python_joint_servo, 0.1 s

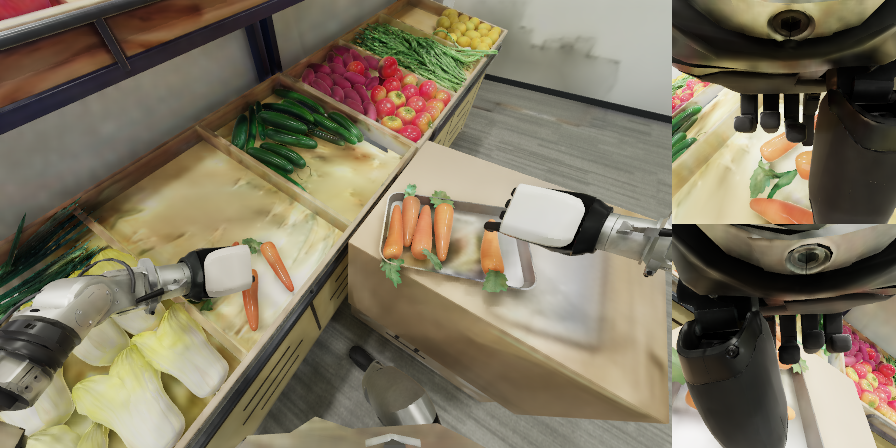R joints -41 -87 55 25 -72 -32 -45, 337 -299 423, 37 -15 -91, 36 93 -1, 64, tips -29 72 187, -27 150 197, -32 92 126, -46 99 117, -68 102 119. L joints -17 66 -26 16 103 -37 33, 291 280 329, 5 25 -97, -24 94 23, 70, tips -66 -64 183, -69 -151 190, -57 -90 120, -70 -97 107, -91 -102 104. Camera 77 22 830, 58 3 -81, 0 -100 -4
right.servo_j([-0.720, -1.520, 0.961, 0.444, -1.250, -0.555, -0.786])
right.gripper.move(0.064)
right.move_thumb(-0.029, 0.072, 0.187)
right.move_index(-0.027, 0.150, 0.197)
right.move_middle(-0.032, 0.092, 0.126)
right.move_ring(-0.046, 0.099, 0.117)
right.move_little(-0.068, 0.102, 0.119)
left.servo_j([-0.291, 1.151, -0.445, 0.280, 1.806, -0.641, 0.570])
left.gripper.move(0.070)
left.move_thumb(-0.066, -0.064, 0.183)
left.move_index(-0.069, -0.151, 0.190)
left.move_middle(-0.057, -0.090, 0.120)
left.move_ring(-0.070, -0.097, 0.107)
left.move_little(-0.091, -0.102, 0.104)

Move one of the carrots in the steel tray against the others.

right.servo_j([-0.720, -1.520, 0.961, 0.444, -1.250, -0.556, -0.785])
right.gripper.move(0.071)
left.gripper.move(0.069)
left.move_ring(-0.069, -0.097, 0.107)
